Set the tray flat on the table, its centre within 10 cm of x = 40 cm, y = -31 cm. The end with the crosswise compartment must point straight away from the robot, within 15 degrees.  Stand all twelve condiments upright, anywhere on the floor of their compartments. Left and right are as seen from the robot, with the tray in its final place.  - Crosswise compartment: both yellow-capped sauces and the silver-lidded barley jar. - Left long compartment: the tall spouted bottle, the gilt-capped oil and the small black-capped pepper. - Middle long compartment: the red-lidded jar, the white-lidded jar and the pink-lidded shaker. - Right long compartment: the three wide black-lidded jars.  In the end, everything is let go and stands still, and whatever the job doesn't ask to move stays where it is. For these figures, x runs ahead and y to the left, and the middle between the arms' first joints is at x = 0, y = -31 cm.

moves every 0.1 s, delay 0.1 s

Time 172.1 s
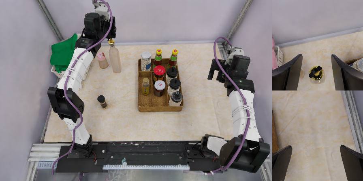C560 R600681379518558579598499479087 L463649435521525594598500478054

L500505501
L500505501
L501505501
L501505501
L501505500
L501505500
L501510501
L501515502501500500500
L500527501
L500531501
L499526500505500499500
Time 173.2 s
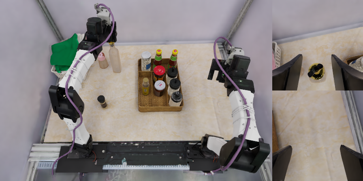C560 R600681379518558579598499479087 L463663435521531593598500478054

L499516501508500498500
L499511501510500498500
L499510502510500498500
L500508502508500498500
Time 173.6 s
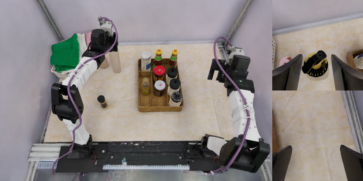C560 R600681379518558579598499479087 L462677434521532592598500478054

L500505502507500499500
L500495502507500499500
L500491502506500499500
L500487502505500499500
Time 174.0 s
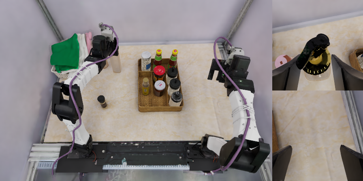C560 R600681379518558579598499479087 L462681434521530593598500478054

L500487502505500499500
L499488501504500499500
L499489501504500500500
L499491500
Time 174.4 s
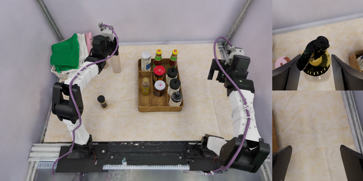C560 R600681379518558579598499479087 L462680435521528594598500478054

L500492500
L500494499
L500496499
hold
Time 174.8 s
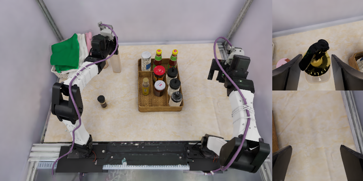C560 R600681379518558579598499479087 L462678435521526594598500478054

hold
L500502500
L500502500
L500503500
L500503500
L500503500
L500502500
L500502500
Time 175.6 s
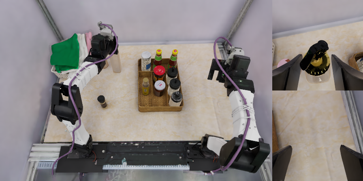C560 R600681379518558579598499479087 L462677435521525594598501478054

L500502500
L500502500499500500460
L500502500499500500460
L500502500499500500460
L500502500499500500468
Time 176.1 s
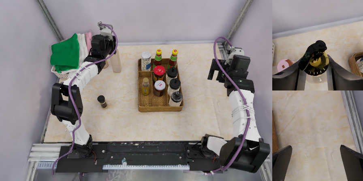C560 R600681379518558579598499479087 L462677434521525594598501478033

L500502500499500500468
L500502500499500500468
L500489500
L500476500500500499490
L500461501503500499490
L501446504507500498490
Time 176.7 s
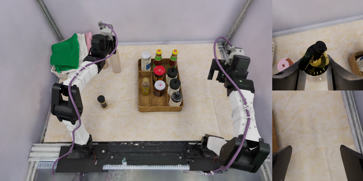C560 R600681379518558579598499479087 L462678434521529593598501478033

L501447505510500497490
L502448507512500496490
L502450509514500496490
L502449509515500496490
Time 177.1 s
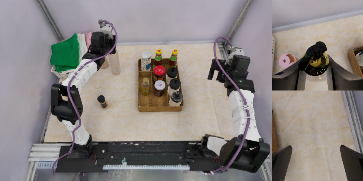C560 R600681379518558579598499479087 L462678432520535592598501478033

L502447510516500496490
L502446510516500496490
L502448510515500496490
L502456508514500496490
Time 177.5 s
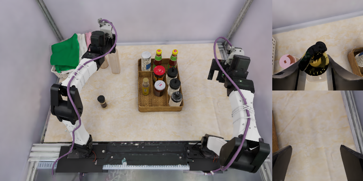C560 R600681379518558579598499479087 L462671434521529593598501478033

L501467506511500497490
L501479503508500497490
L500484501505500498490
L500487500504500498490
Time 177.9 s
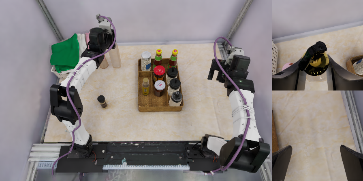C560 R600681379518558579598499479087 L462667435521524595598501478033

L501484498502500499490
L503480496499501500490
L516475489497504500490
L529474480494508501490
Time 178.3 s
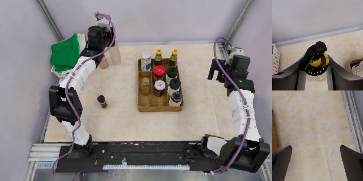C560 R600681379518558579598499479087 L463659436521519596598501478033

L545480468490511503490
L560487458487513504490
L571499451486514505490
L573510448486513506490
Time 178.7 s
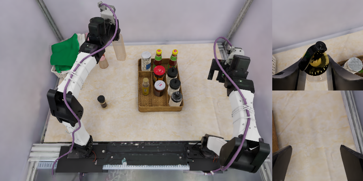C560 R600681379518558579598499479087 L478645427533519592594500466033

L570518451488512505490
L567521457491510504490
L558528466494511503490
L551533473497513501490
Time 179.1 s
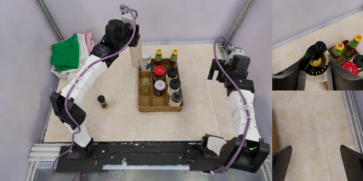C560 R600681379518558579598499479087 L502644412548523585587500451033

L533541485497510502490
L520548492496507503490
L512539497496504504490
L509528498497503503490
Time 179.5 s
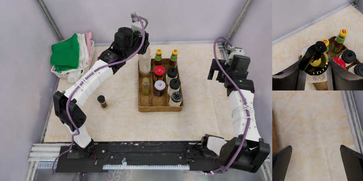C560 R600681379518558579598499479087 L508652409553524581584500445033

L508518497498502502490
L508517497498502502490
L507520496497502503490
L506522496496502504490
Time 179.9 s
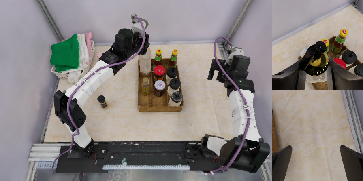C560 R600681379518558579598499479087 L509651409554522581584500445033

L506521496496502504490
L504516497497502503490
L502512499497501503490
L501510500498501502490
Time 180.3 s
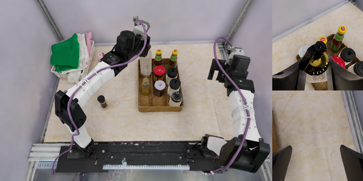C560 R600681379518558579598499479087 L510655408555525580583500444033

L500508501
L500507501
L500507501
L500506501
